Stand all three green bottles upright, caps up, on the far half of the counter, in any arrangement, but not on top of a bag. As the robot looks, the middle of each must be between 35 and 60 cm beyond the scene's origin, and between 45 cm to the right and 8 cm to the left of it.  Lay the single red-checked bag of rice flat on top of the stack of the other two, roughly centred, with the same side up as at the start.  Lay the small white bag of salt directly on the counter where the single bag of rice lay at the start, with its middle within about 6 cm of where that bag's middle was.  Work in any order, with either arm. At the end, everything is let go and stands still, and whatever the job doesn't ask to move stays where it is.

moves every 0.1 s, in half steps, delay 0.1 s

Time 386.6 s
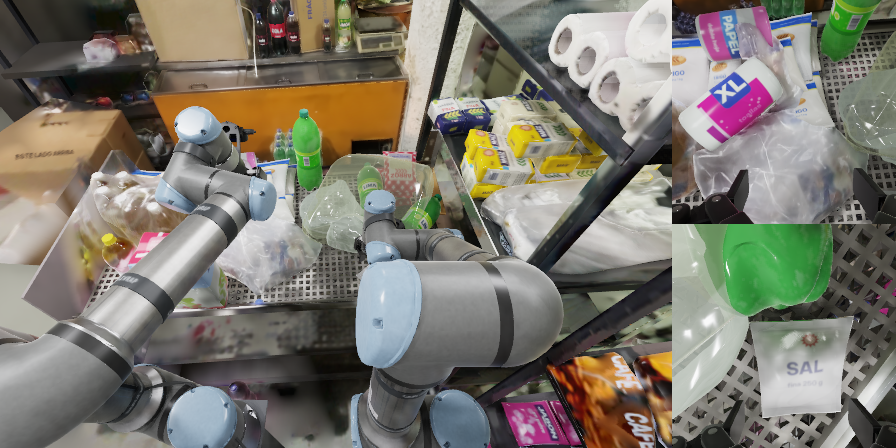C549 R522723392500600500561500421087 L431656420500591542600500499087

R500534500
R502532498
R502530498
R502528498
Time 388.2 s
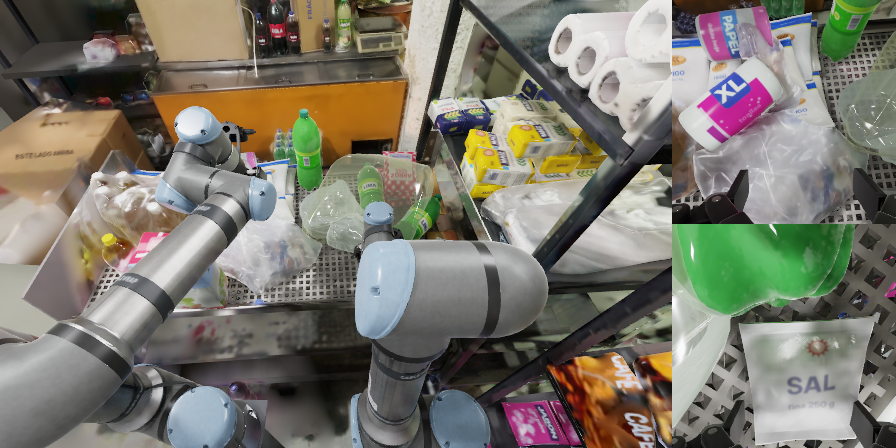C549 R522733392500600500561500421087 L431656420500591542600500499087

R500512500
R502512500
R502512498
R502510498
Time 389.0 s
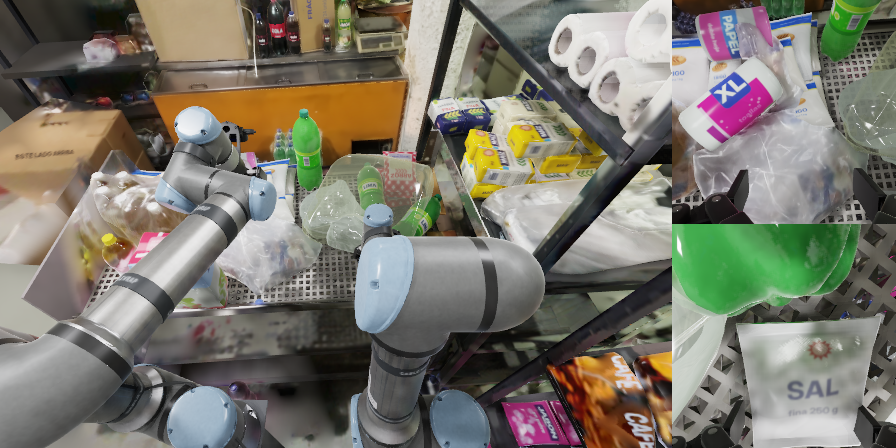C549 R522735392500600500561500421087 L431656420500591542600500499087

R500506500
R502504498498500500460
R502504498498500500460
R502504498498500500460
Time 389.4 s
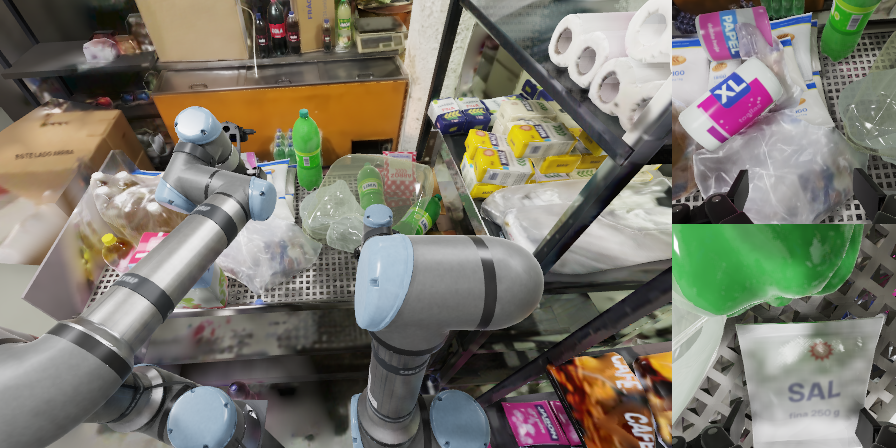C549 R522735392500600500561500421087 L431656420500591542600500499087

hold
R500500500500500500460
R500500500500500500460
R500500500500500500460
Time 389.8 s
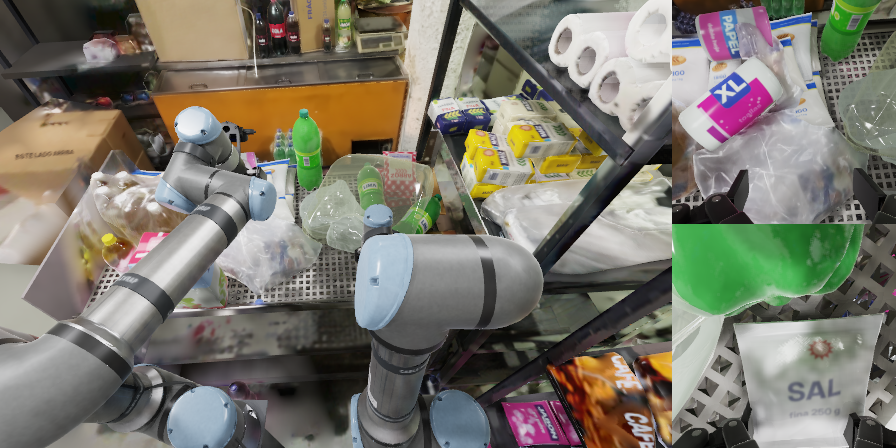C549 R522736392500600500561500421069 L431656420500591542600500499087

R500500500500500500460
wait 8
R500488500
R500476500
R500464500
R500454502
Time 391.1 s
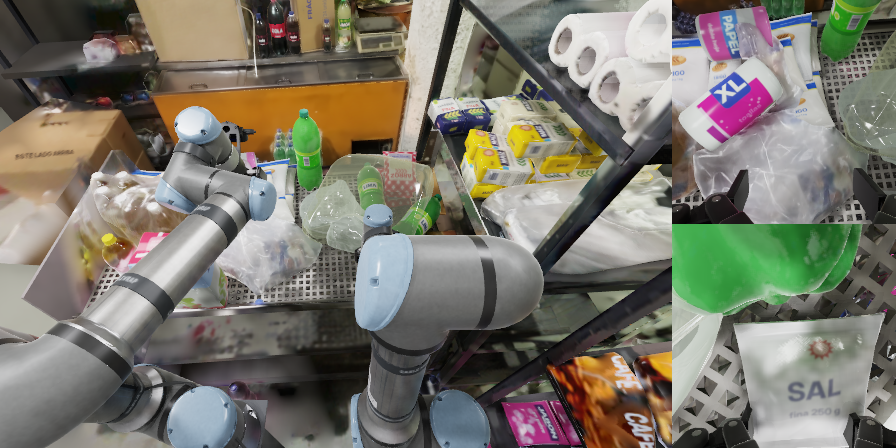C549 R522735392500600499561499421069 L431656420500591542600500499087

R500448504
R500446504
R500446504
R500446504
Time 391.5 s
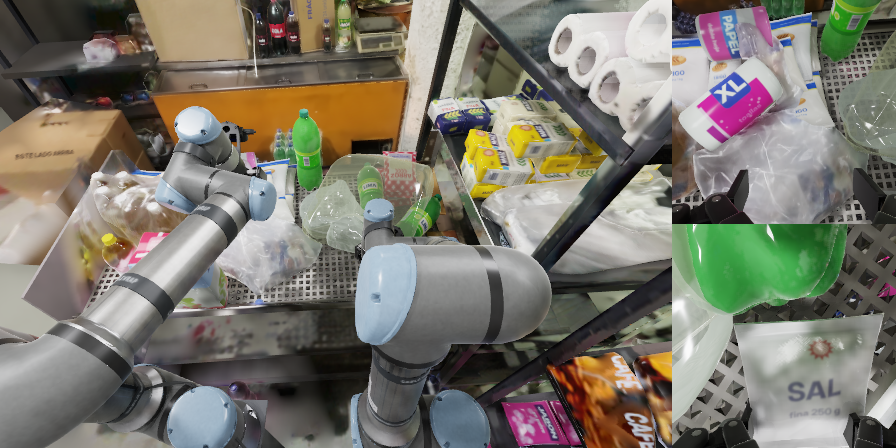C549 R522730392500600499561499421069 L431656420500591542600500499087

R498446504
R498446504
R496446504
R494446504
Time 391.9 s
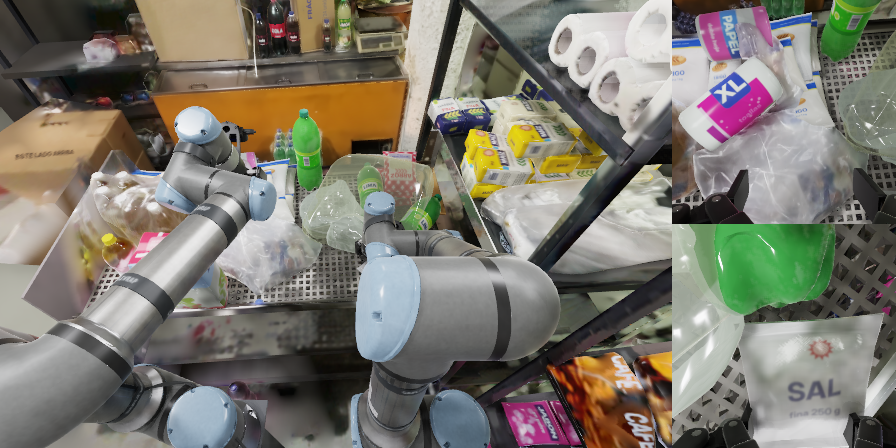C549 R522724392500600499561499421069 L431656420500591542600500499087

R492446504
R492446504
R488446505
R484448505
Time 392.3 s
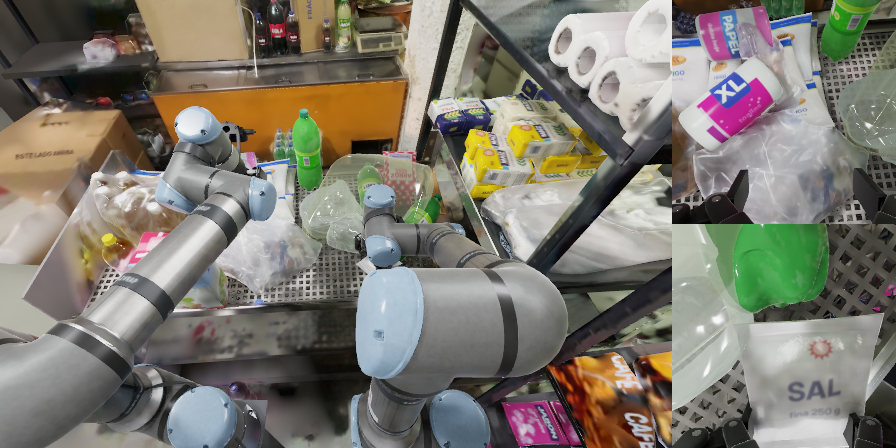C549 R522718392500600499561499421069 L431656420500591542600500499087

R482448507
R480450507
R478450507
R478450507
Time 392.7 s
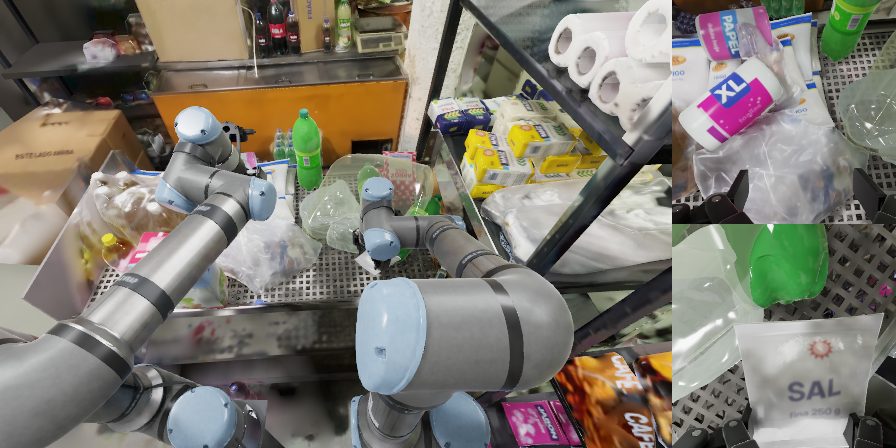C549 R520712393500600499561499421069 L431656420500591542600500499087

R478450507
R478452507
R484464507
R488474505
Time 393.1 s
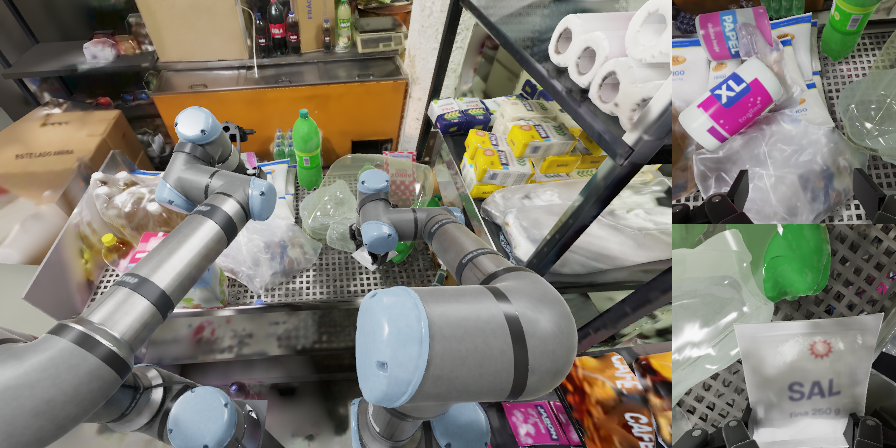C549 R517707393500600499561499421069 L431656420500591542600500499087

R494482504
R496488502
R498492502
R498494502
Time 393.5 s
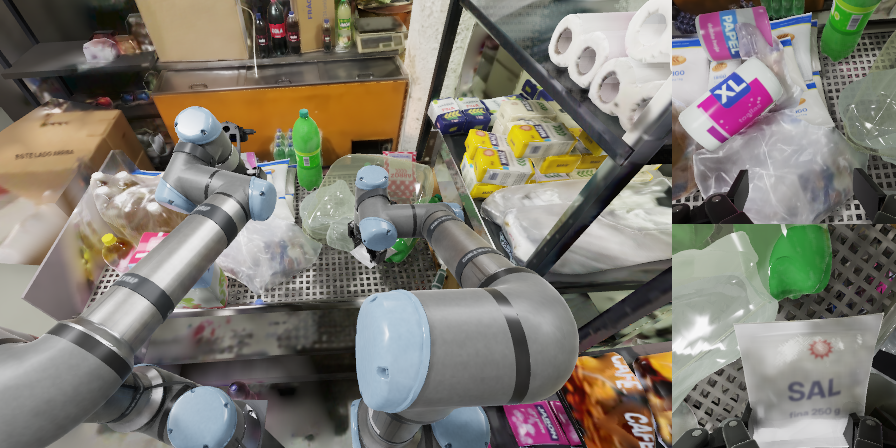C549 R517705394500600499561499421069 L431656420500591542600500499087

hold
hold
hold
hold
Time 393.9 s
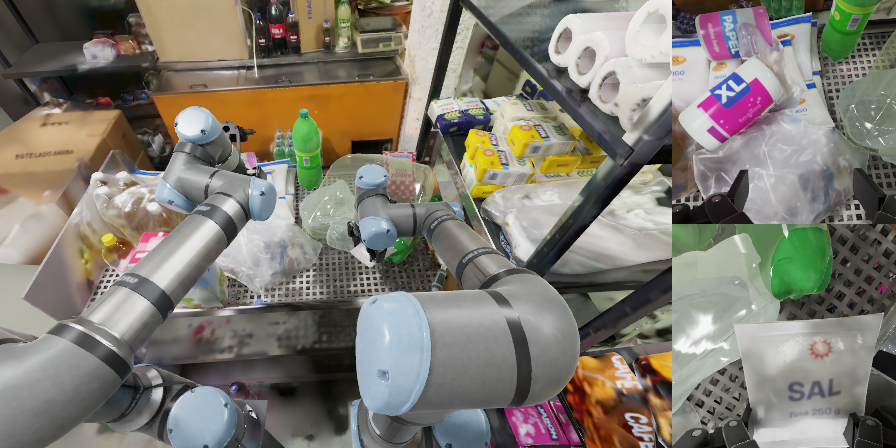C549 R516704394500600500561500421069 L431656420500591542600500499087

hold
R500500506
R497496522500506500490
R494490548500512500490
R487484579500522500490
R483478611500530500490
R476476643500540500490
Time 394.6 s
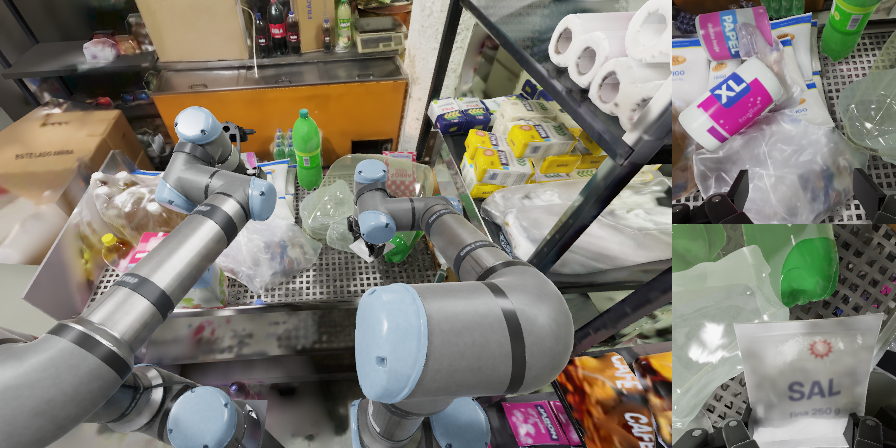C549 R516703399500600500557500418069 L431656420500591542600500499087

R469476670500546500490
R464480692498554500490
R459486706498558500490
R453496716498564500490
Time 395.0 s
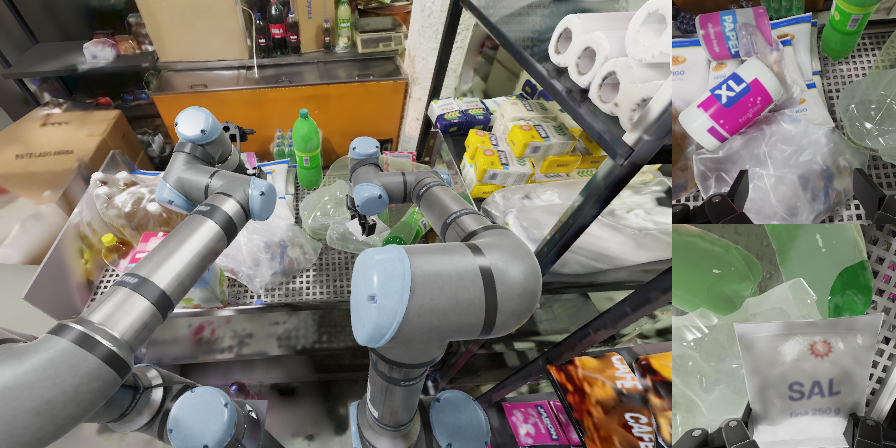C549 R512699418500600500541500409069 L431656420500591542600500499087

R448506721498566500490
R444518719500568500490
R441532713500570500490
R439544703500570500490
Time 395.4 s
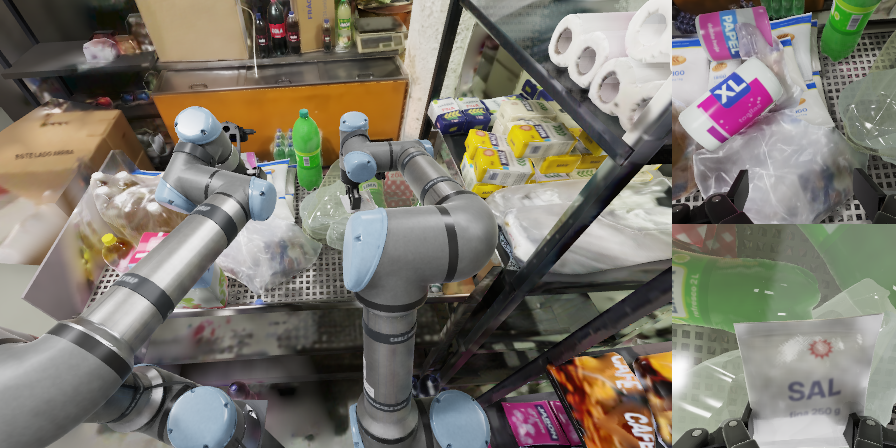C549 R506699445500600500515500401069 L431656420500591542600500499087

R440554687498568500490
R441562669498566500490
R444568649498562500490
R448570628498556500490
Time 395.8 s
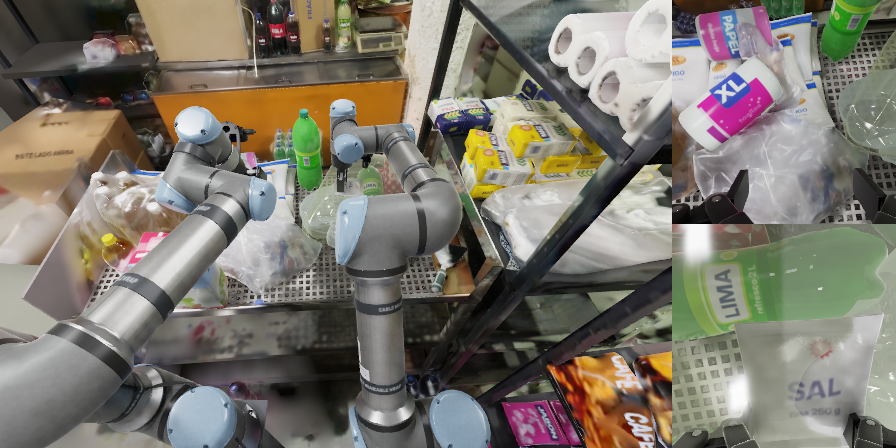C549 R499704468500600500486500401069 L431656420500591542600500499087

R453568608500550500490
R460562586500544500490
R467554566500536500490
R476542545498526500490
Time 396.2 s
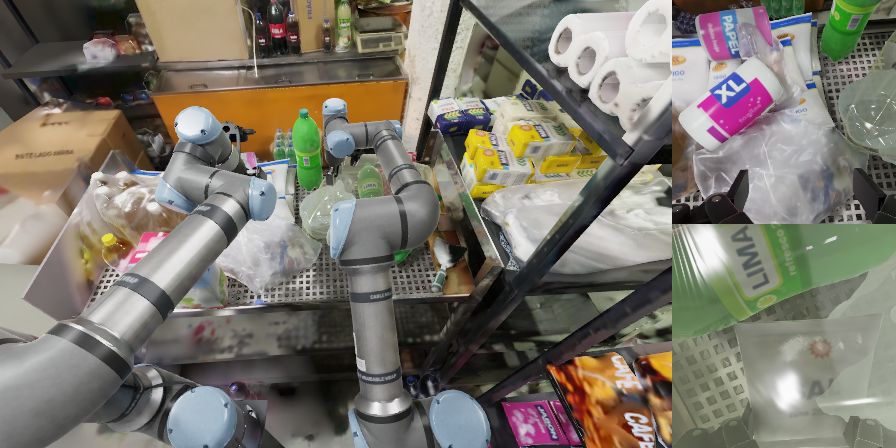C549 R493711483500600500465500406069 L431656420500591542600500499087

R485530527498516500490
R491520514498508500490
R496514506
R498510502
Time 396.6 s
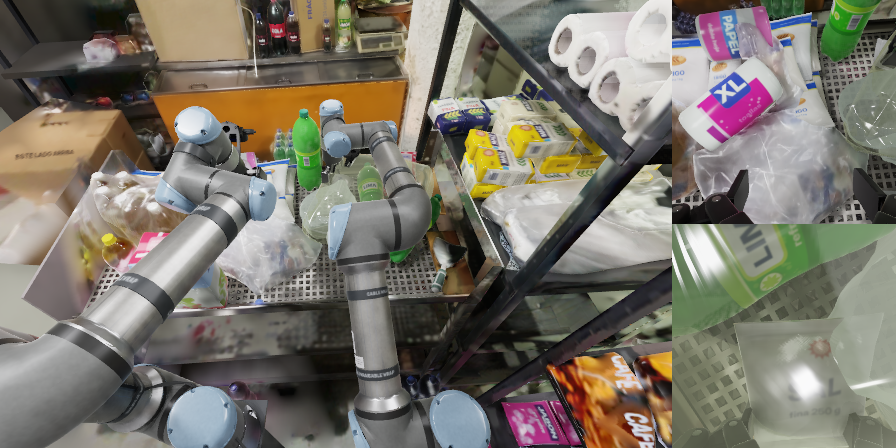C549 R491715487500600500457500409069 L431656420500591542600500499087

R498508500
R500506500
R500506498
R500504498
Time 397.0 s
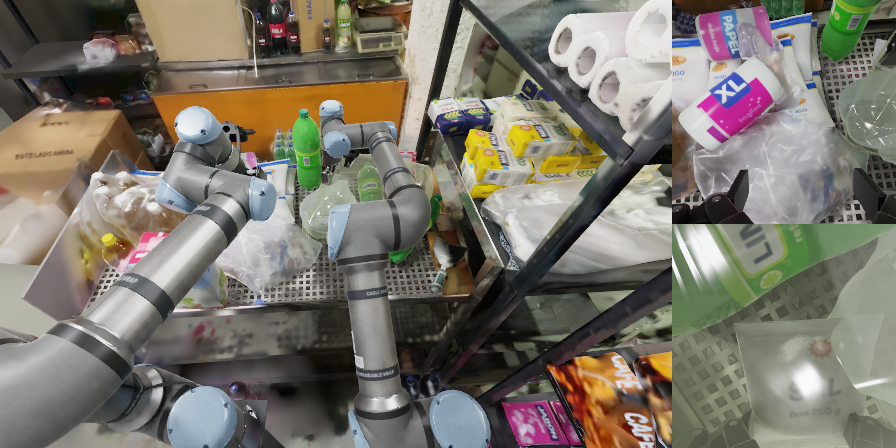C549 R491715487500600500457500410069 L431656420500591542600500499087

hold
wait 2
R500512502
R500524506
R500534510
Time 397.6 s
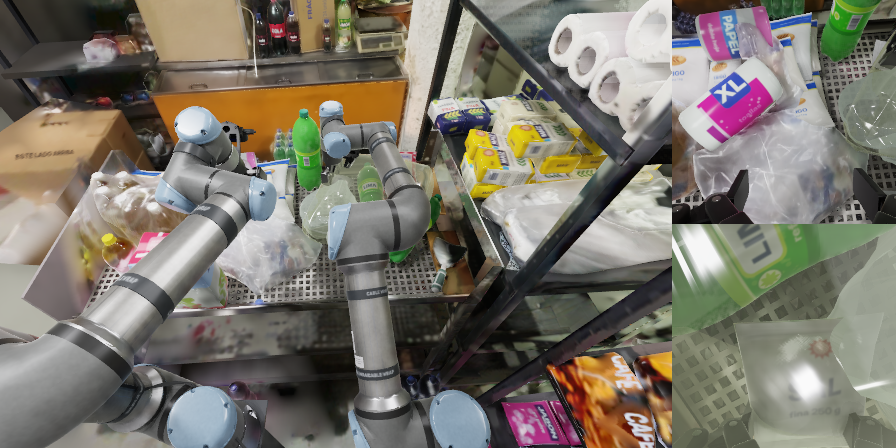C549 R491716487500600500457499410069 L431656420500591542600500499087

R501540512
R501544512
R501542512
R501540512
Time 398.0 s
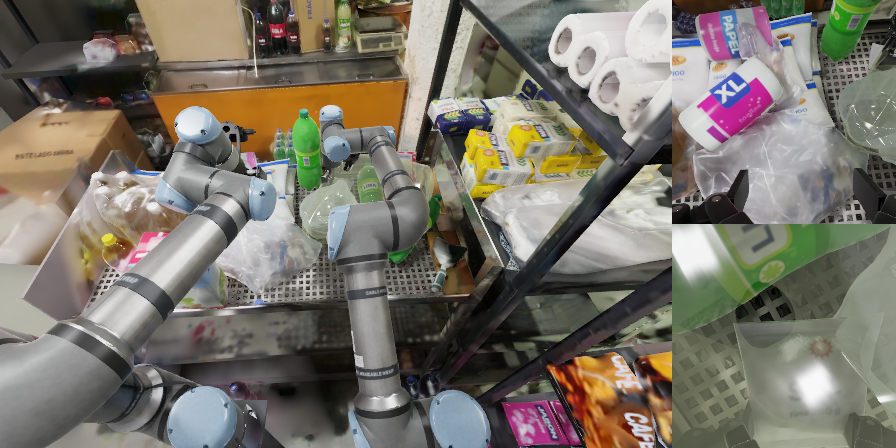C549 R491721488500600499457499410069 L431656420500591542600500499087

R501536512
R503532512
R502526510
R502522510
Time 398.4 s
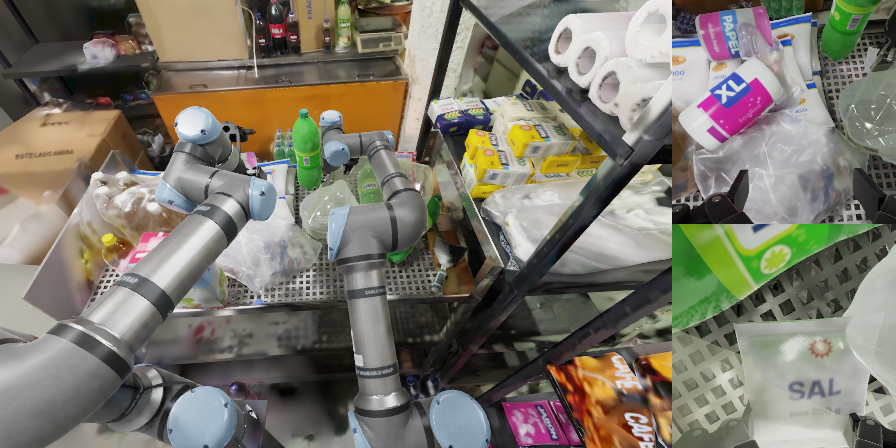C549 R491726489500600499457499410069 L431656420500591542600500499087

R502520508
R502518508
R502518508
R502516506
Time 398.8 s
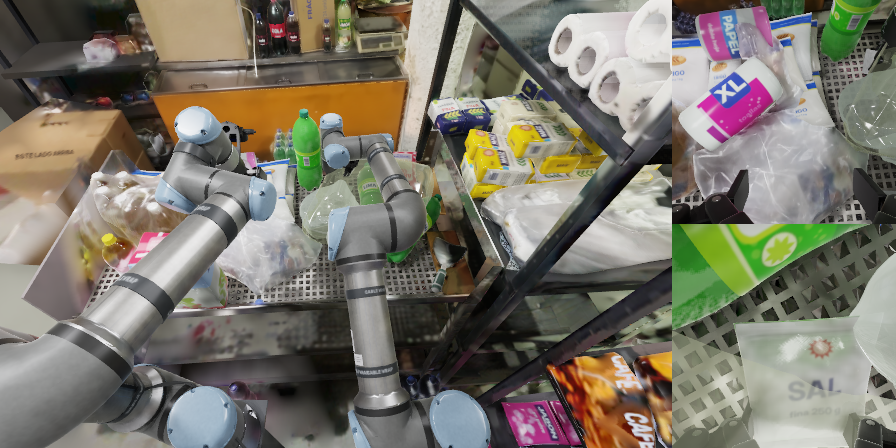C549 R491729489500600499457499410069 L431656420500591542600500499087

R502516506
R502514506
R502514504
R502512504
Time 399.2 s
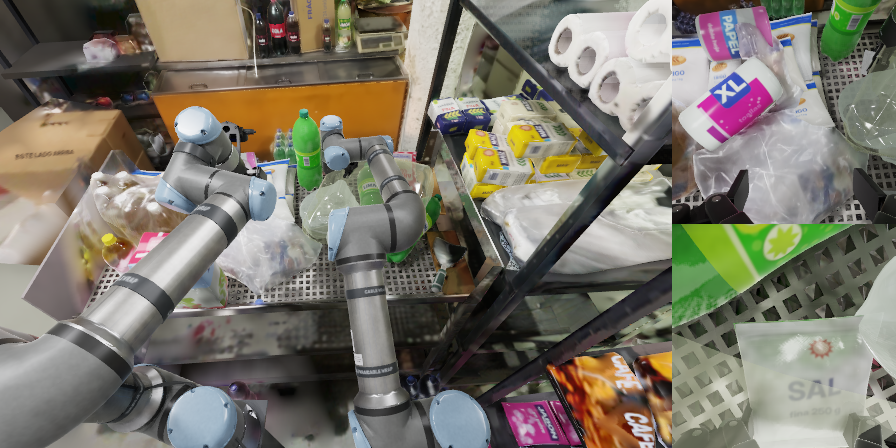C549 R490731490500600500457499410069 L431656420500591542600500499087

R502512504
R502510504
R504510504
R504508504
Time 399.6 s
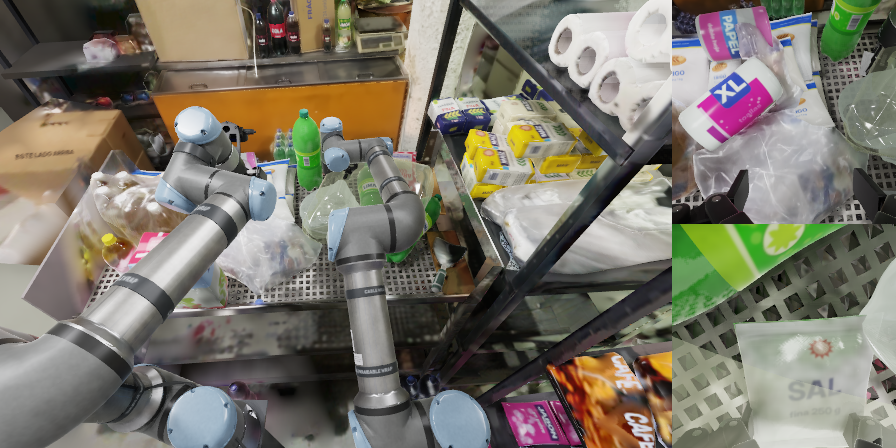C549 R490733490500600499457499410068 L431656420500591542600500499087

R504506504
R502506502
R502508502
R502508502
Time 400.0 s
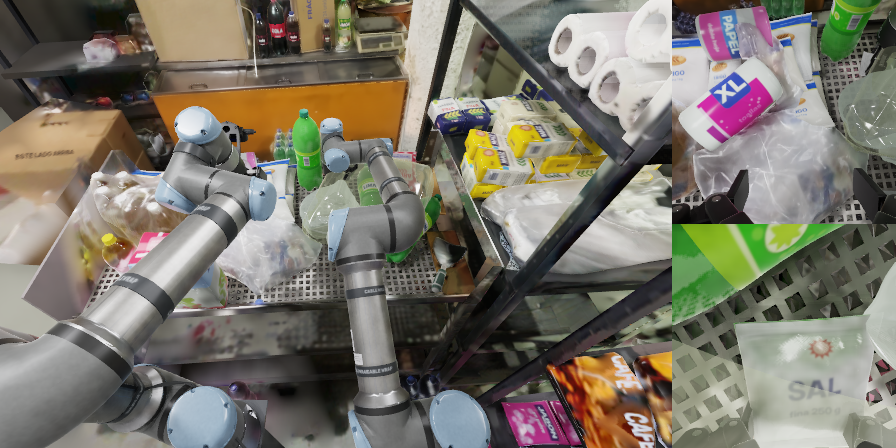C549 R491733490500600500457499410068 L431656420500591542600500499087

R502508502
R502506502
R502506502
R502506502
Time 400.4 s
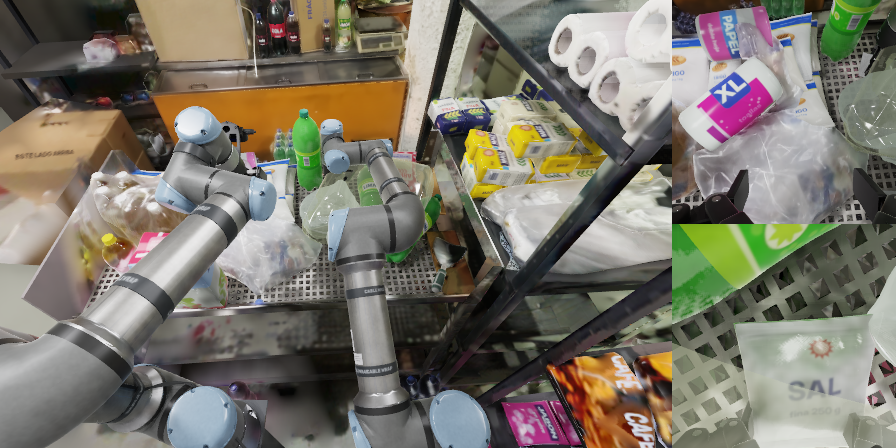C549 R491735491500600500457500410068 L431656420500591542600500499087

R502504502
hold
hold
hold
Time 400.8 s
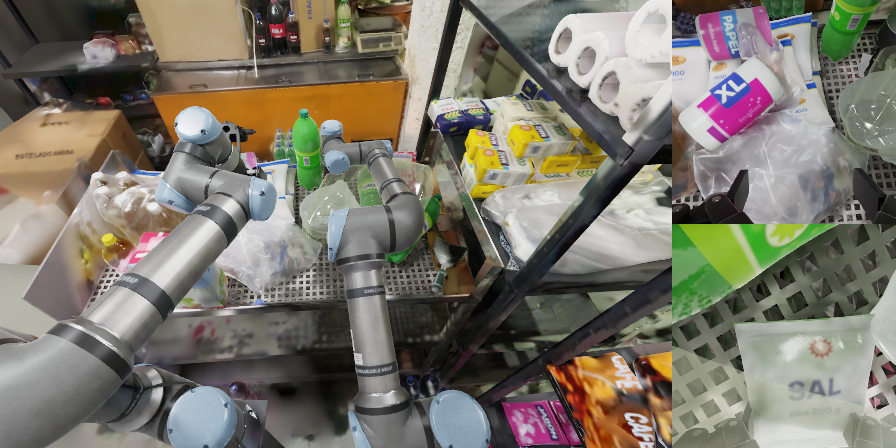C549 R491735491500600500457500410068 L431656420500591542600500499087

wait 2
R500498500500500500519
R500498500500500500519
R500498500500500500519
R500498500500500500519
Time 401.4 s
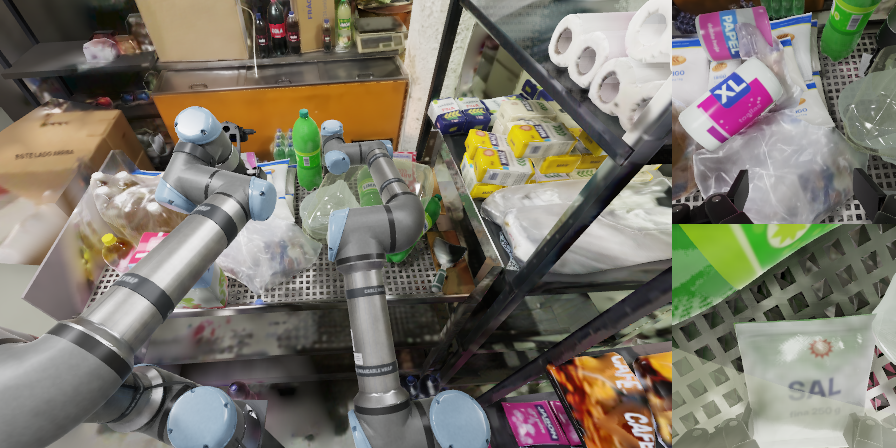C549 R491735491500600500457500410070 L431656420500591542600500499087

R500498500500500500517
hold
hold
hold
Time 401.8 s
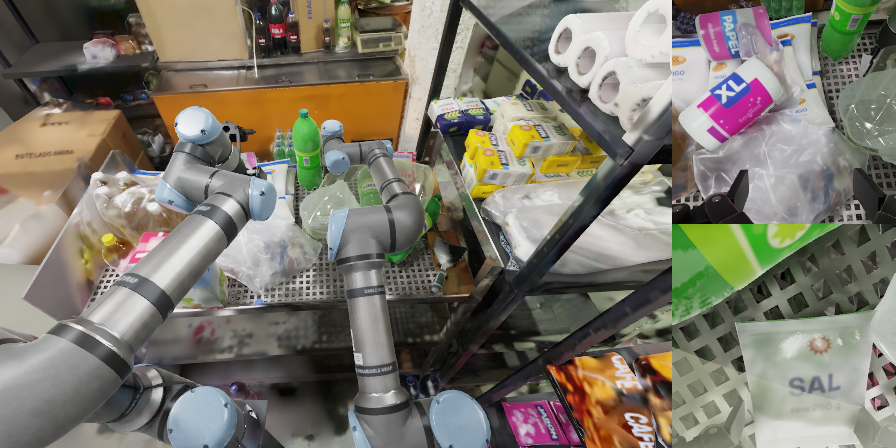C549 R491735491500600499457499410087 L431656420500591542600500499087

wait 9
R500488500
R500476500
R500464500500498498500
R502456502
R502452502
R502450502500496498500
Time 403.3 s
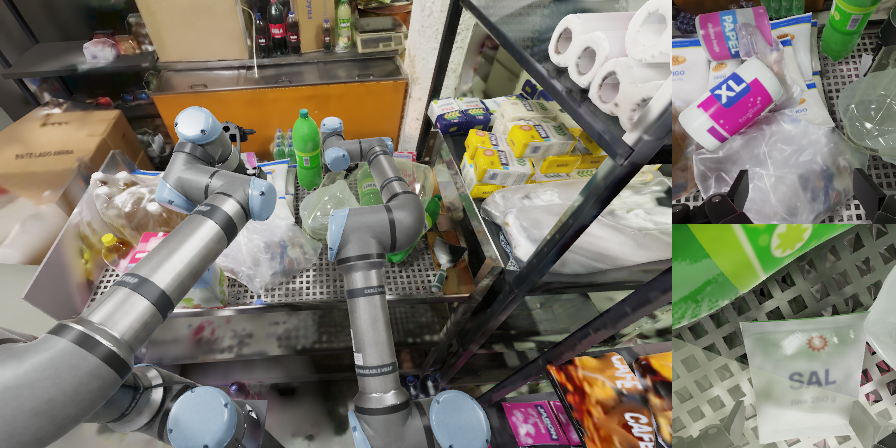C549 R491732491500600499457500409087 L431656420500591542600500499087

R500448500
R500454500
R504454502502488498500
R510456504502480496500
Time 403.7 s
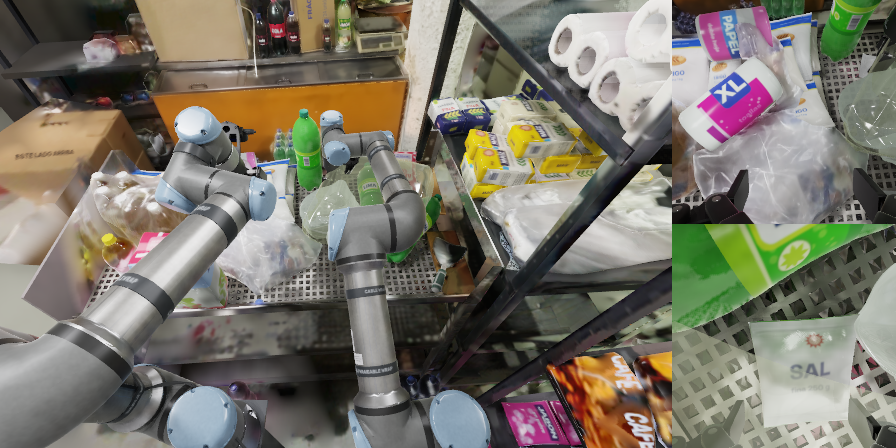C549 R492726491501600499459500409087 L431656420500591542600500499087

R514454505502472494500
R514458505500470494500
R518460507500464492500
R522462509500460492500
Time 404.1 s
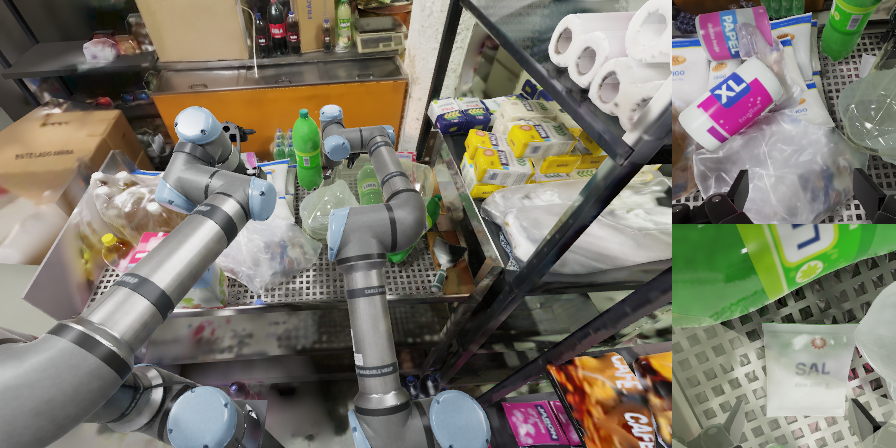C549 R493721492503600500468501405087 L431656420500591542600500499087

R522470507500462492500
R524474507500460490500
R526474509500456490500
R524476507500462490500
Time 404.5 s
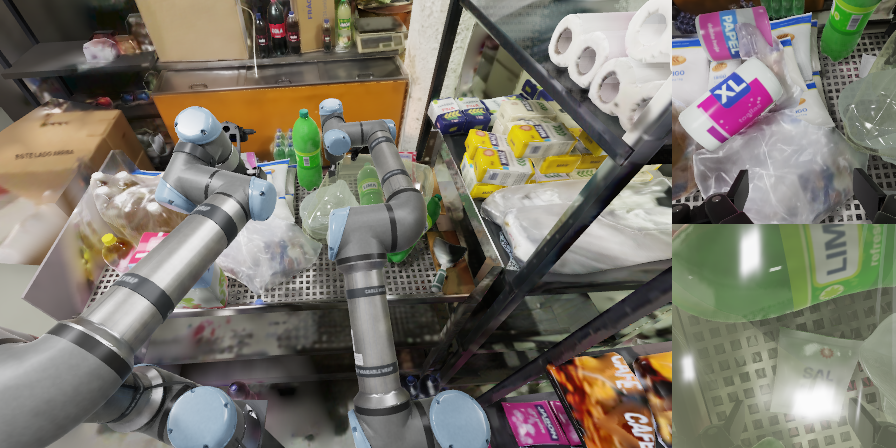C549 R495716493506600501484502401087 L431656420500591542600500499087

R524474509500458490461
R526472509500456490461
R524474509500462490461
R526470509500458490490
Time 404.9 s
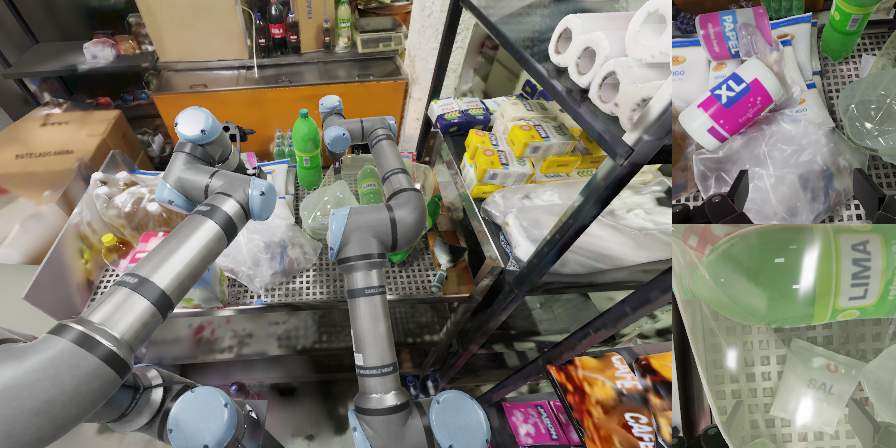C549 R498713494510599502501502400081 L431656420500591542600500499087

R527466511500456490474
R525468511500460490489
R527470513500454490500
R529470515499450488500
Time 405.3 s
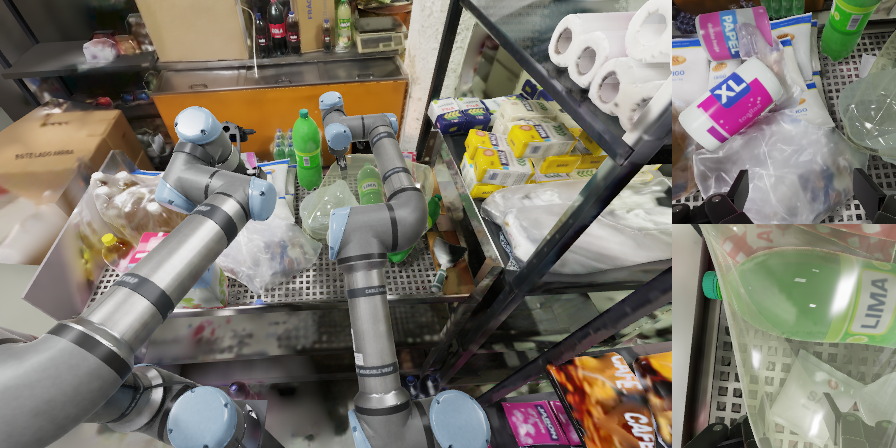C549 R501710495513599504519502402049 L431656420500591542600500499087

R533472519499444486500
R535472522499440484500
R535478524499438482500
R537482526499436482500
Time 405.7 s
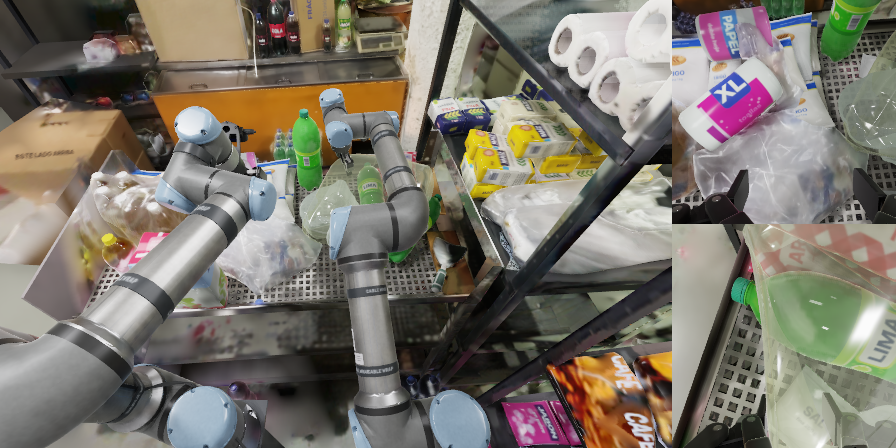C549 R505707497517598507540500408049 L431656420500591542600500499087

R535488530499436480500
R535494530499436480500
R535500532497436478500
R536504534497436478500
